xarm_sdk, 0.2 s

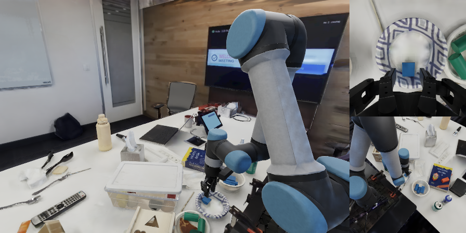R 366 -37 81, 0 -1 -100, 6 100 -1, 42. Camera 91 546 662, 62 -71 -34, -75 -66 3
arm.set_servo_cartesian([366.5, -37.3, 81.3, -179.7, 0.3, 176.6])
arm.set_gripper_position(417)

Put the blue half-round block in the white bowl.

arm.set_servo_cartesian([366.3, -36.4, 62.6, -179.7, 0.2, 176.7])
arm.set_gripper_position(418)
